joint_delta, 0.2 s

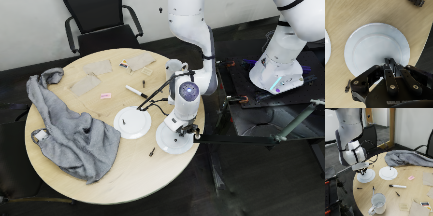R joints -21 55 24 -128 -92 160 11, 389 126 31, -1 -2 -100, -96 28 0, 12. Camera 546 524 925, -9 -53 -85, -99 16 0

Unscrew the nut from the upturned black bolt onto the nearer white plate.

R498505501504493508503489
